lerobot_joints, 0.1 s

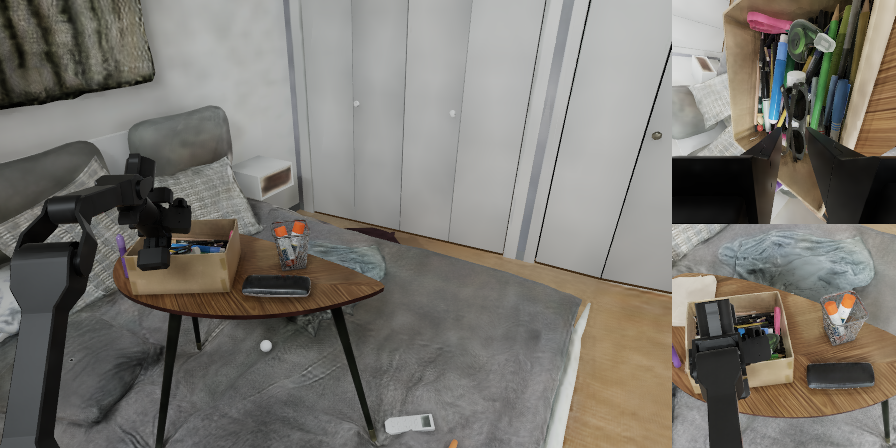R joints 13 133 121 -37 3 88, 598 126 130, 66 9 -75, -72 -20 -66, 21. Camera -234 -383 572, 90 12 -42, 13 -99 -1
{"j1.pos": 12.7, "j2.pos": 132.7, "j3.pos": 121.2, "j4.pos": -36.8, "j5.pos": 3.3, "j6.pos": 88.0, "grip.pos": 24}

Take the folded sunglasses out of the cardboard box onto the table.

{"j1.pos": 12.4, "j2.pos": 137.0, "j3.pos": 125.5, "j4.pos": -36.9, "j5.pos": 2.6, "j6.pos": 87.2, "grip.pos": 24}
